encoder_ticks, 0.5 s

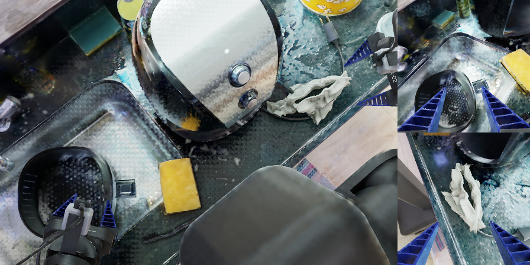R joints 17 -124 54 -97 -24 -59 -70, 175 -439 83, 30 61 -73, 91 -42 2, 86. L joints 9 53 -2 -148 51 55 102, 323 135 109, 58 -56 -59, -77 -62 -16, 61. Camera 138 17 1013, 17 -14 -98, -63 -77 0
2238,641,2662,949,1773,1373,1248,86,2151,2650,2020,368,2624,2675,3204,61

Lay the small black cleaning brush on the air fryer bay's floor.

2237,647,2757,933,1653,1309,1177,86,2074,2716,1993,368,2725,2728,3232,48
